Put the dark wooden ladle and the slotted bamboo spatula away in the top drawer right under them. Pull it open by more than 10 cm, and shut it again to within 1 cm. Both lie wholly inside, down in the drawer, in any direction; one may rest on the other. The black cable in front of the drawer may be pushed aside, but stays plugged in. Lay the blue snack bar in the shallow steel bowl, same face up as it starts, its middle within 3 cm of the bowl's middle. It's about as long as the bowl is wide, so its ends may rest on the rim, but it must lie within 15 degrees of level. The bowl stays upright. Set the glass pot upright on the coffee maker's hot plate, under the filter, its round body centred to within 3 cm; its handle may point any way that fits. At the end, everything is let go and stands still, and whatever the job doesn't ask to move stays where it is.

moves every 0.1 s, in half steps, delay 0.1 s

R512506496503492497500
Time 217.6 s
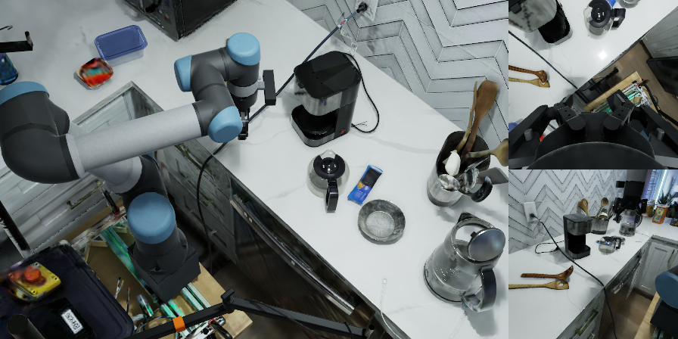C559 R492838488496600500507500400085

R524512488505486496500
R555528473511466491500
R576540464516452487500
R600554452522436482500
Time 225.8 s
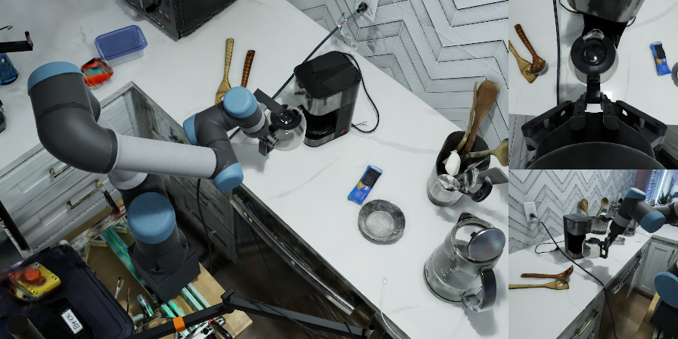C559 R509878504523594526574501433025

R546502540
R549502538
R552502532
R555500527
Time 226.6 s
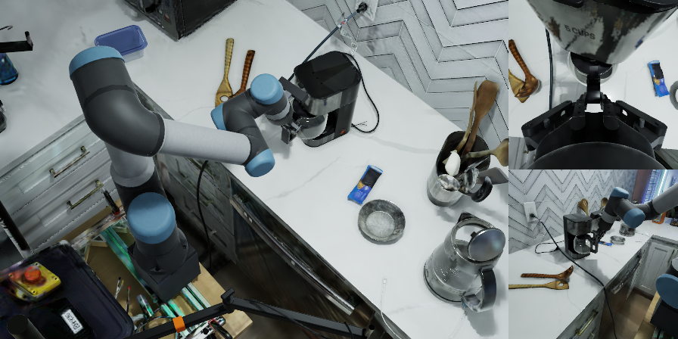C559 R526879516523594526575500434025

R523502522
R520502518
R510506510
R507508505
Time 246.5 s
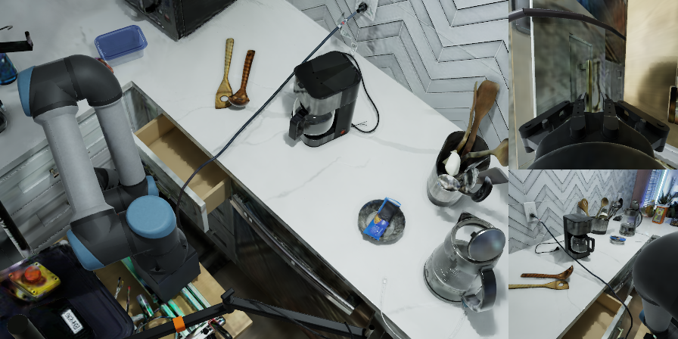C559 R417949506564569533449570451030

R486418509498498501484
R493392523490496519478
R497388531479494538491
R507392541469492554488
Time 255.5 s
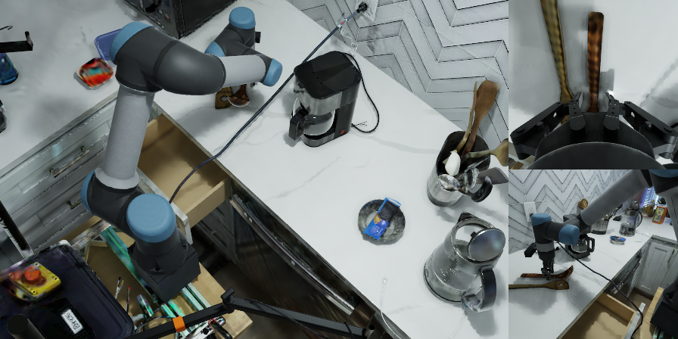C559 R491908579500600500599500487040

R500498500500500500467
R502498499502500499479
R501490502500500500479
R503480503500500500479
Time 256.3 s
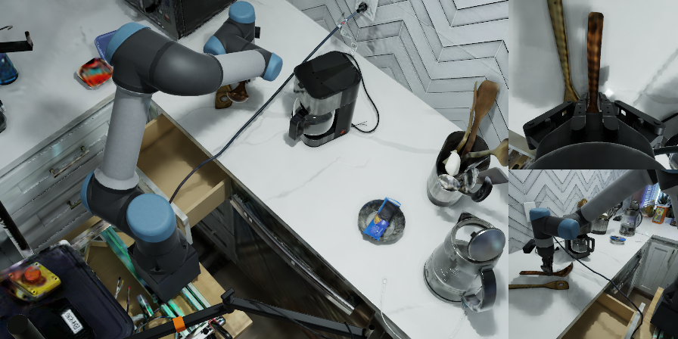C559 R491902579500600499599500486021

R445480467502554499490
R433490459500566500490
R424496451500576500490
R421498451500578500490
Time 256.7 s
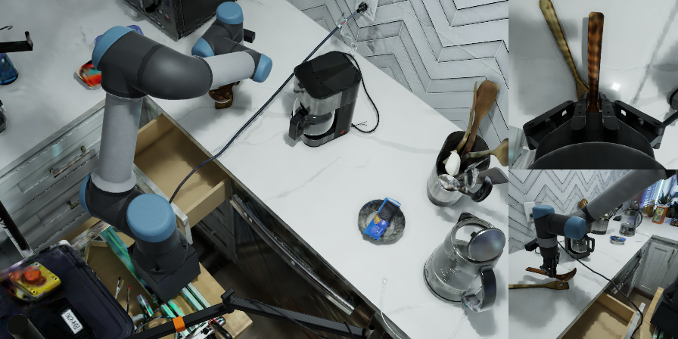C559 R481899573500600500589500454021

R420498449502578499490
R418500450502578499490
R421500451500576500490
R420500449500576500490
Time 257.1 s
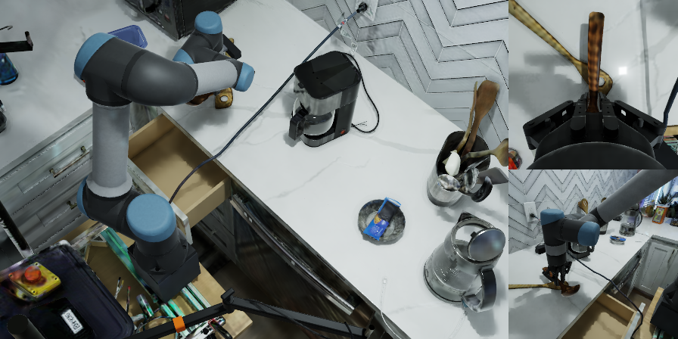C559 R466899564500600500557500418021

R420500446500576500490
R419500445502578499490
R419502442500578500490
R417502439500578500490
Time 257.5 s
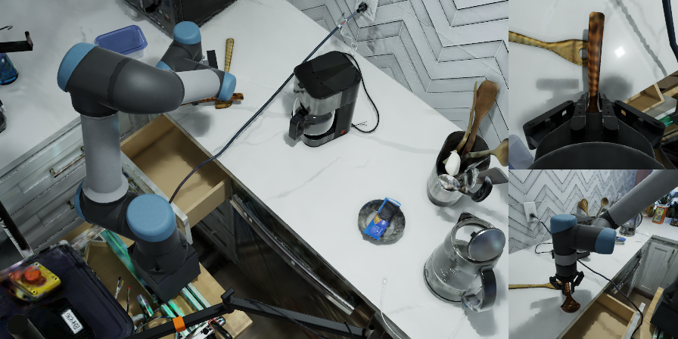C559 R451899554500600500511500401021

R413504431500578500490
R411506428502578499490
R414508423502574499490
R417508423500570500490
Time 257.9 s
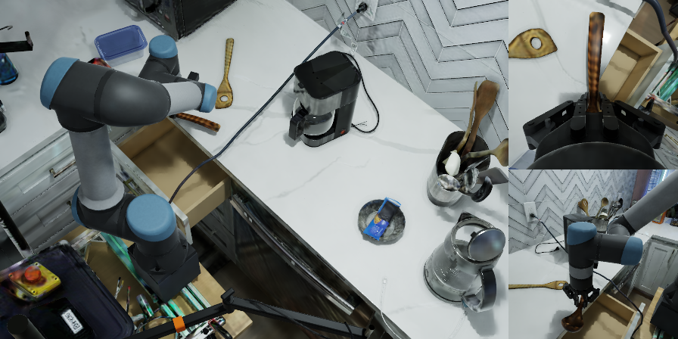C559 R435900542500600500463500407021

R432506432500558500490
R442504444500548500490
R463502463502532499490
R474502475500522500490
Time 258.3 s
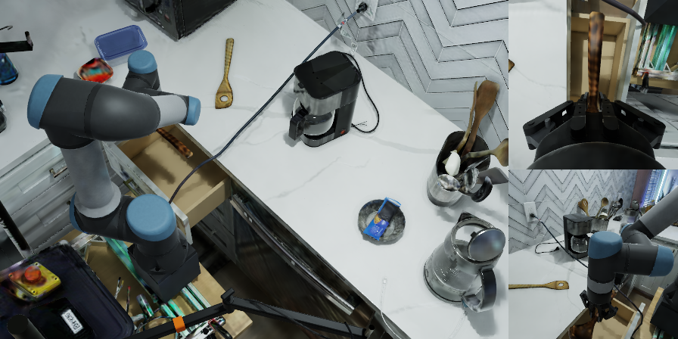C559 R423901530500600500433500426021

R490500490500508500490
R496500495
hold
hold
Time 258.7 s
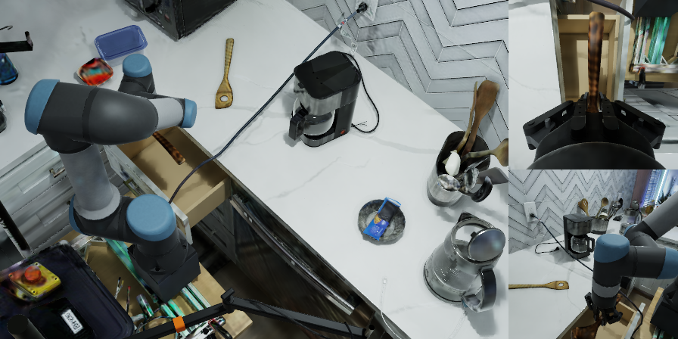C559 R421902528500600499428500430021

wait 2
R500512500
R501524502
R501556502
R503578500
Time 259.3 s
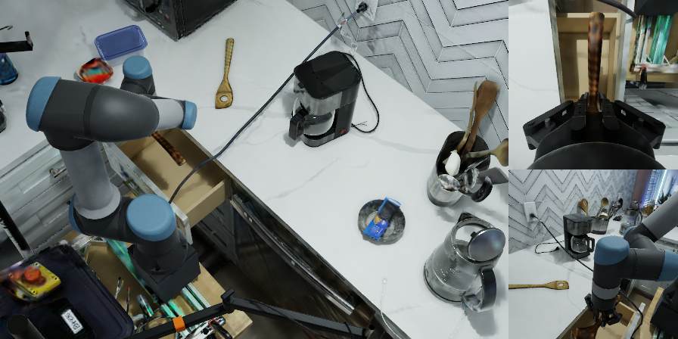C559 R421904528500600500428500430021

R514590489500510500490
R525586480500518500490
R536582468500526500490
R539580466498526501490
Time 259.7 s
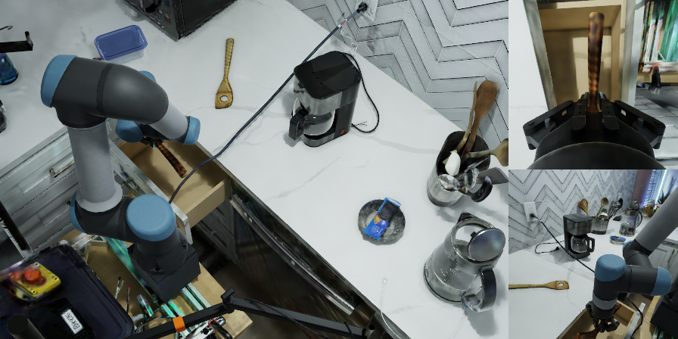C559 R424919526500600501424501435021

R528586474498520501490
R517594486498512501490
R506600498
R508600501
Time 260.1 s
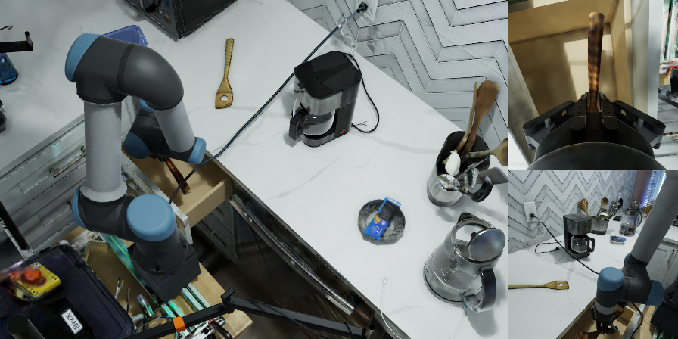C559 R428935523500600500417500444021

R516590513
R526582523
R525562524
R518552516
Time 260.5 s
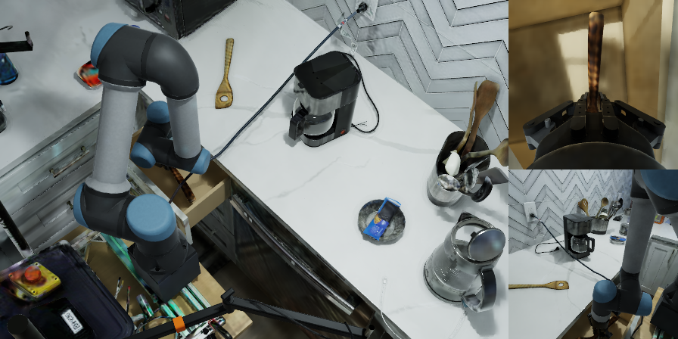C559 R431950525500600500417500444021

R508536506
R504530502
R500516500
R501508502
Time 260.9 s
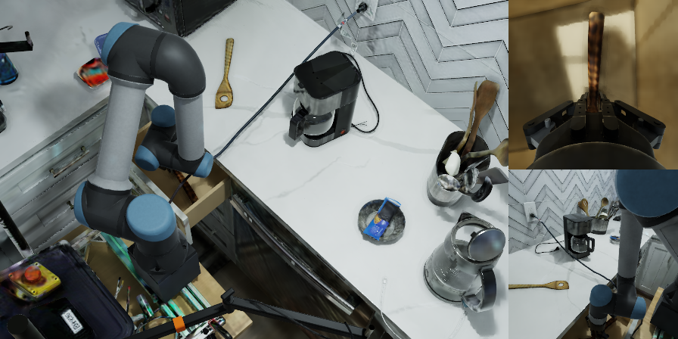C559 R433956526500600500417500444021

hold
hold
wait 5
R499500498500500500518
R499500498500500500518
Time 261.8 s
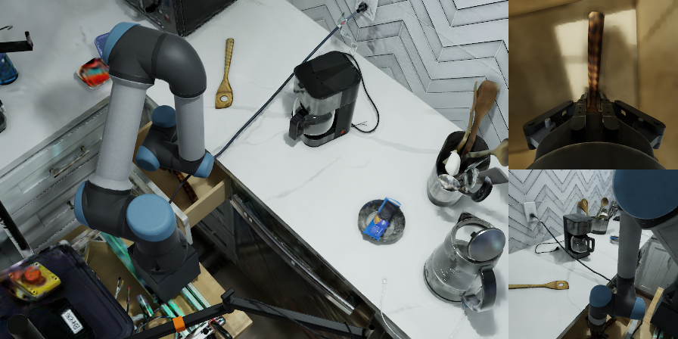C559 R433957527500600500417500444021

R500498500500500500518
R500498500500500500510
R499486498
R500476500
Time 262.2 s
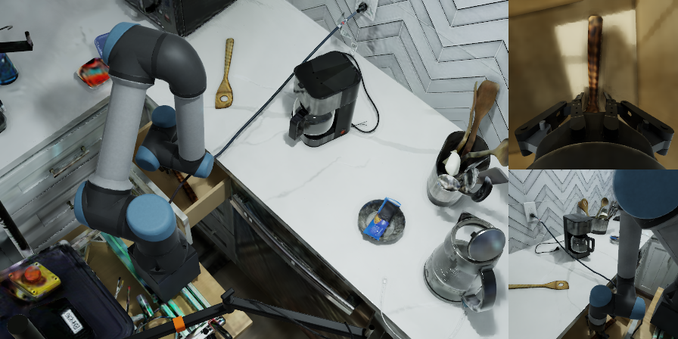C559 R433957527500600500417500444039

R488450489
R477432478
R471412474
R476408481
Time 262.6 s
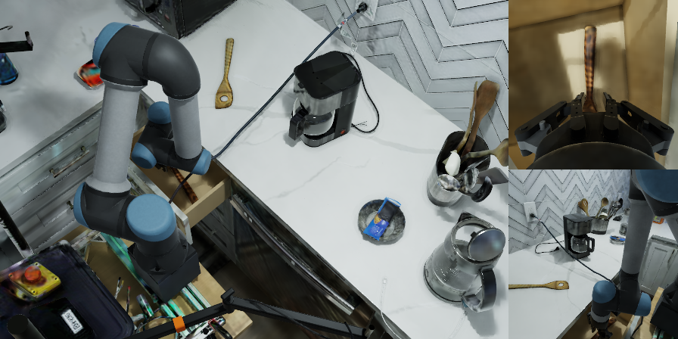C559 R431948524500600500417500444039

R482392491
R486378496
R491372505502494499500
R495378509502490499500
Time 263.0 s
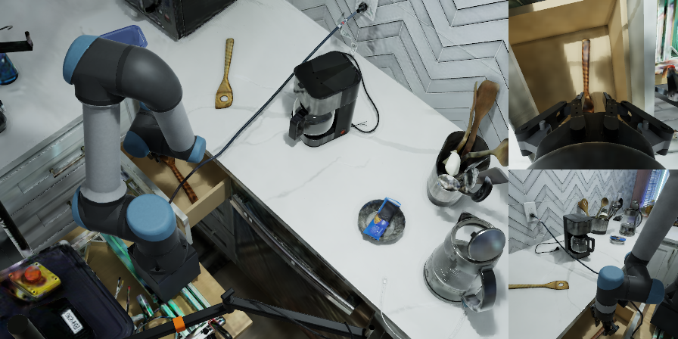C559 R428928522500600500417500444039

R507398528502468499500
R517410543500450500500
R527422558500432500500
R528422563500428500500
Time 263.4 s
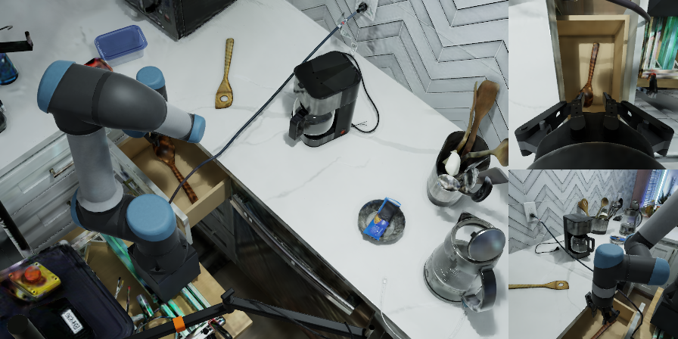C559 R429910527500600500431499427039

R533428566502424499500
R534432568502424499500
R543440568502426499500
R546446569502426499500
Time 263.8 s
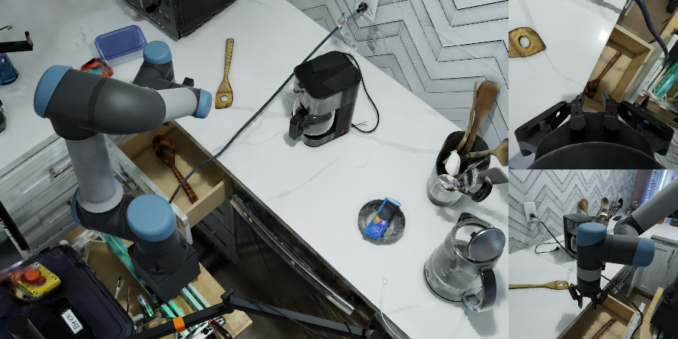C559 R435898539500600500472500404039

R551458569500426500505
R554466572500424500505
R559474573499426498508
R559478573502426499500
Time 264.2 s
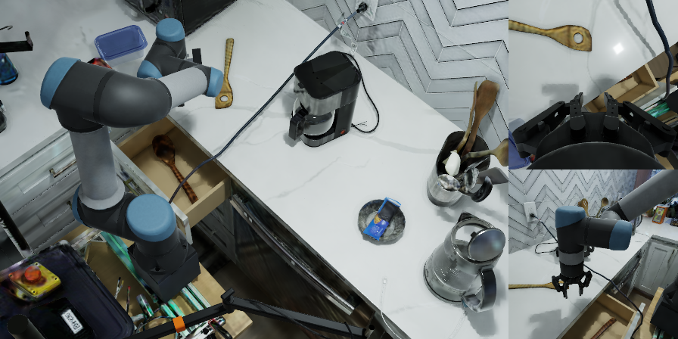C559 R444890552500600500519500402044

R562484573500426500507
R565486574500424500500
R565488574499424498507
R565488574499426498500
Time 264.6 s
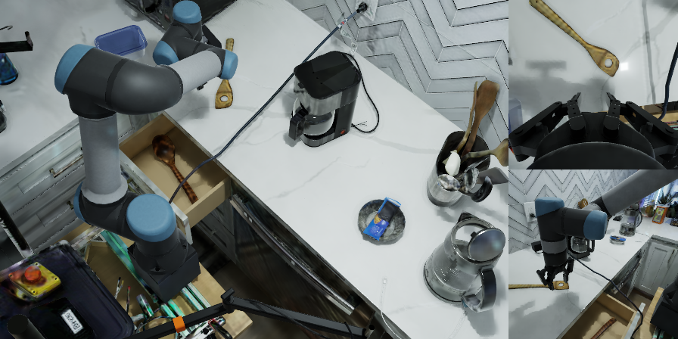C559 R455887566500600500562500422052

R565488574499426498507
R565488574500426500500
R564488569500428500507
R559490566500432500500
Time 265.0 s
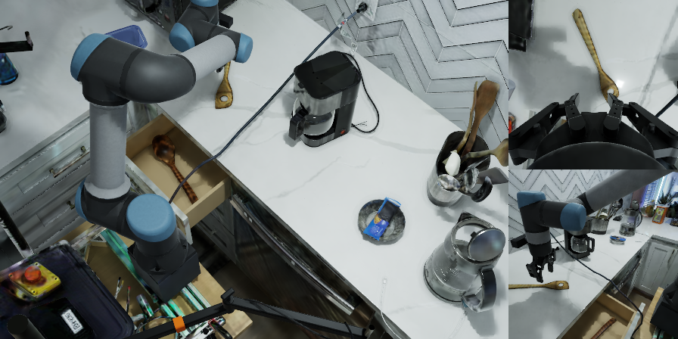C559 R466885579500600500591500459059

R549492553499444498505
R541494544499456498500
R528496529499472498500
R521496519500480500500
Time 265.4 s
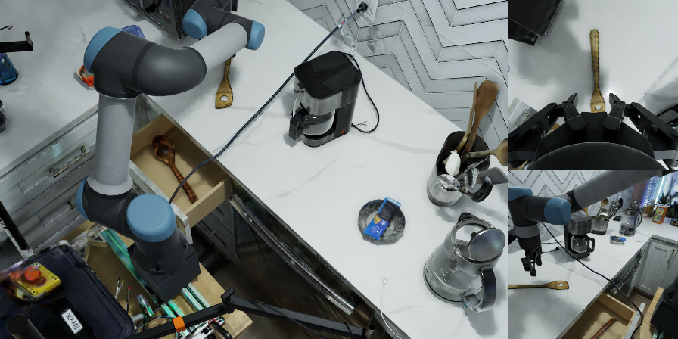C559 R474884589500600500600500492064

R509498505500490500500
R507498502
hold
hold
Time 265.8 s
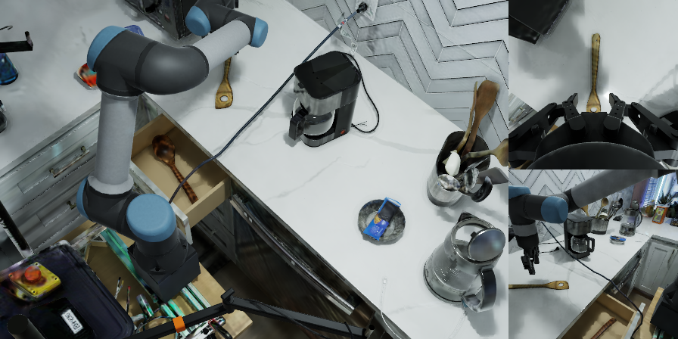C559 R476883591499600500600501498064

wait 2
R502516499
R502530499
R502562499
R500584500
R499594498499502498500
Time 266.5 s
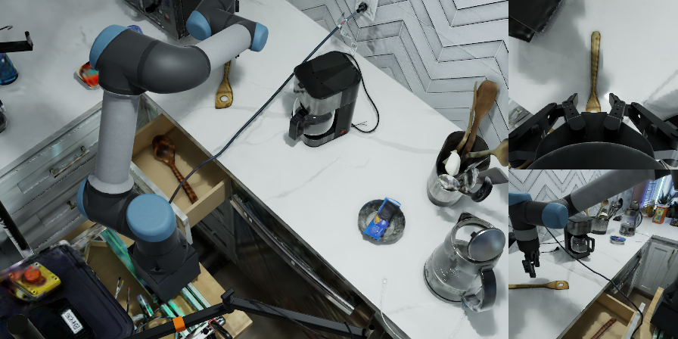C559 R476890591499600500600501498064

R500586497
R500564497
R499550498
R499532498
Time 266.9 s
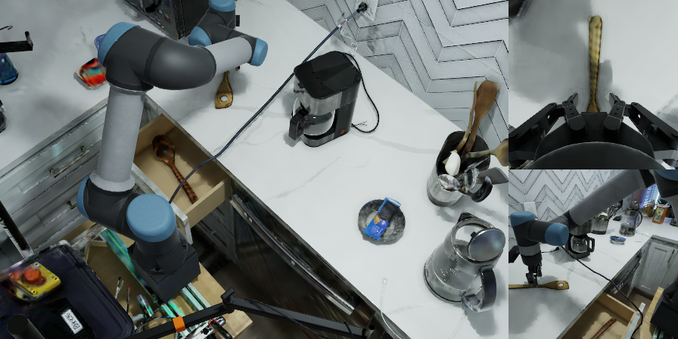C559 R476904591500600500600500497064

R497528497
R497516497
R497510497
R499504498
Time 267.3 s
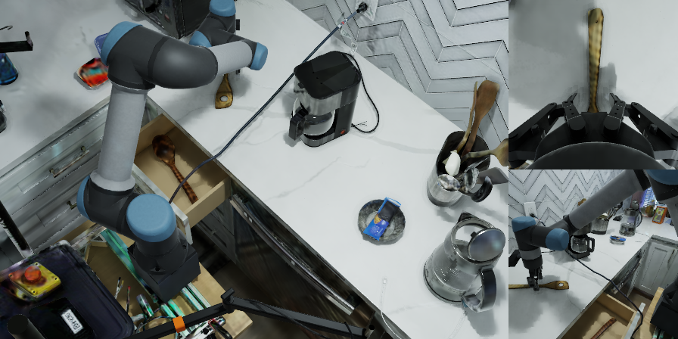C559 R476908591500600500600500497064

hold
hold
hold
hold
R499500498500500500460
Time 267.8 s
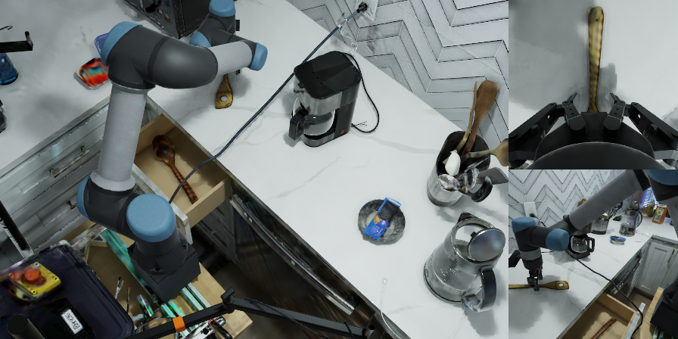C559 R476908591500600500600500497064

R499500498500500500460
R499500498500500500460
R500498500500500500460
R500498497500500500467
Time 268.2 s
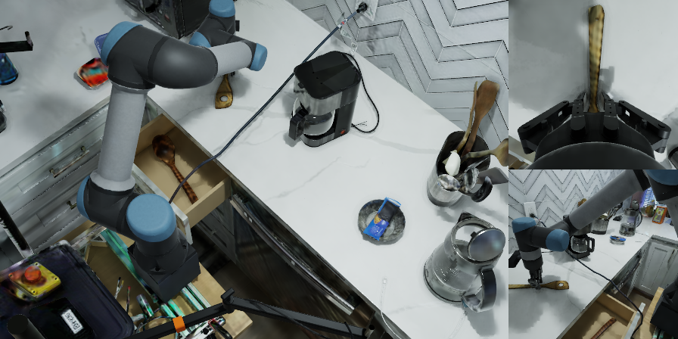C559 R476908590500600499600500497026

R500498497500500500480
R500498497502500499485
R502498499502500499485
R501488502500500500485
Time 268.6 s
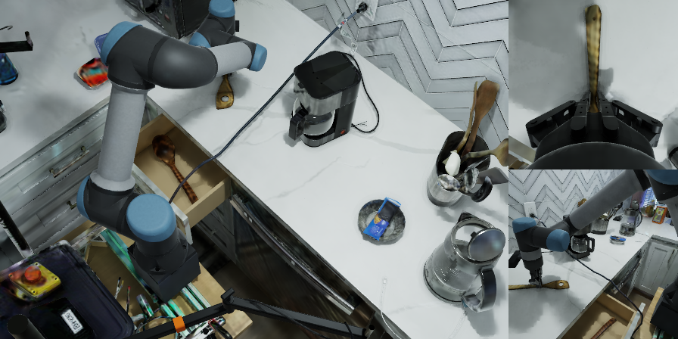C559 R476908590500600500600500497015

R500480503
R500460503
R500446503
R490448490502516499490
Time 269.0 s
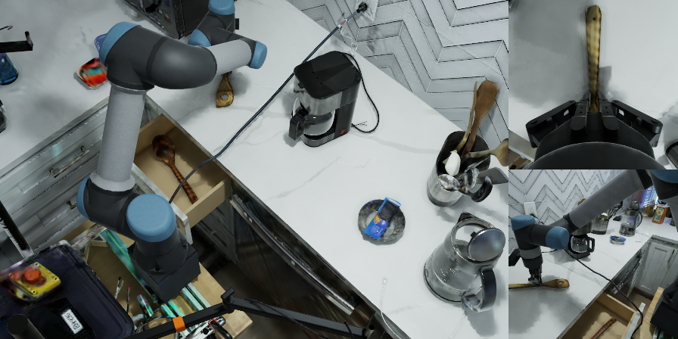C559 R476905590500600499600500497015

R480458478502530499490
R462476456502552499490
R453486445503564500490
R445496436503574500490
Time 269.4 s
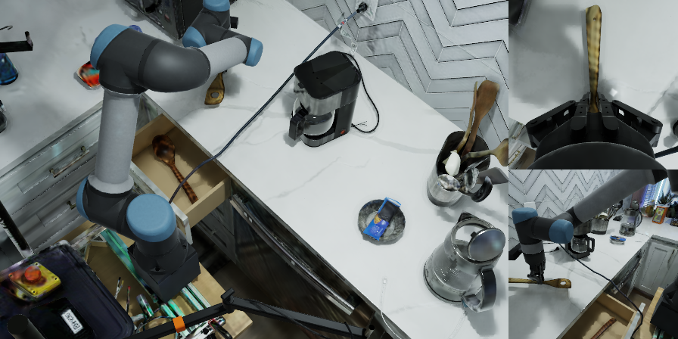C559 R471899585500600499597499476015

R443496436503576500490
R441496437500576500490
R440496435500576500490
R443496436500576500490
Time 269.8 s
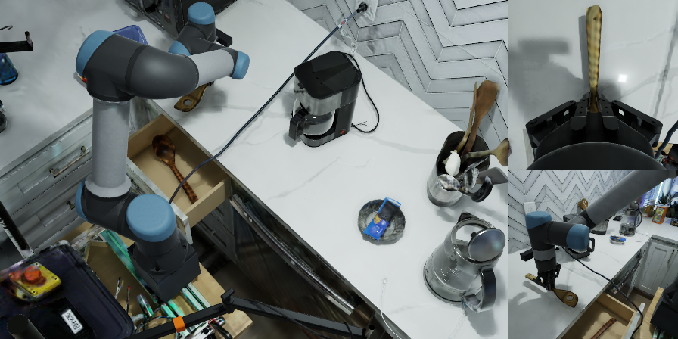C559 R461900573500600499575499433015

R441496434503576500490
R440498433503576500490
R438498430503576500490
R434500428500576500490
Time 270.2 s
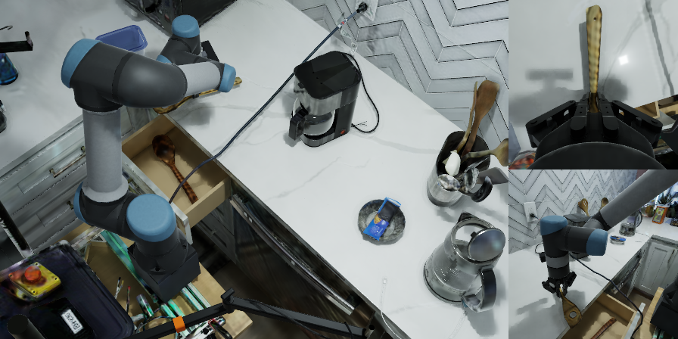C559 R451900560500600500535499406015

R432500426500576500490
R427502423500576500490
R426502418503576500490
R422504417503572500490
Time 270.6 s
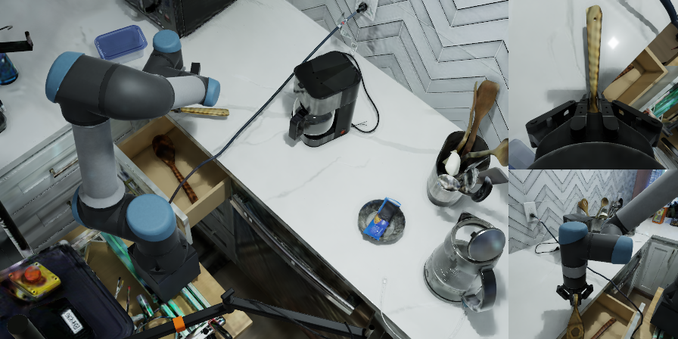C559 R438901546500600499487499401015

R423504418503570500490
R432504432501556502490
R443502443501546502490
R463502463500530500490
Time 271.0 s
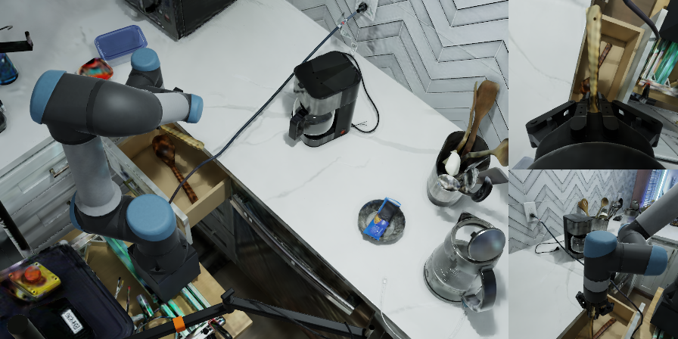C559 R425902532500600499448500414015

R473500476500522500490
R488498492501510502490
R493498495
hold
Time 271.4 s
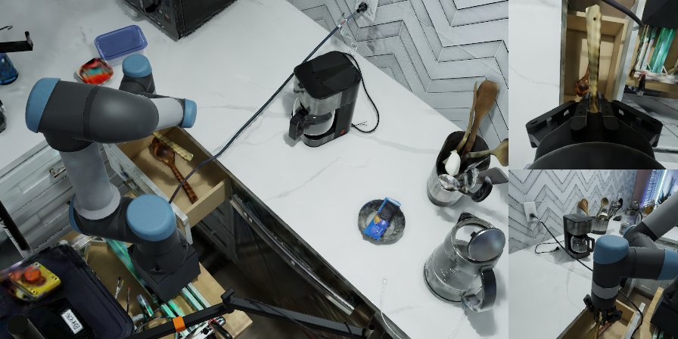C559 R421902528500600499438500421015

hold
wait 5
R501514502
R501530502
R503562500
